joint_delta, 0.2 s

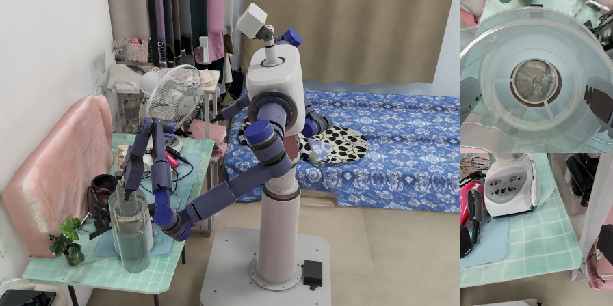R joints -123 123 -67 144 -140 53 -43, 323 -425 162, 83 6 -56, -9 -97 -23, 82. L joints 17 67 -29 -106 -46 112 -85, 517 321 274, 33 13 -94, 38 -93 0, 66. Base. Camera -62 1635 1388, 12 -82 -56, -99 -15 0

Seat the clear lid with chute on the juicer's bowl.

L502499501500502498500486 B500500500
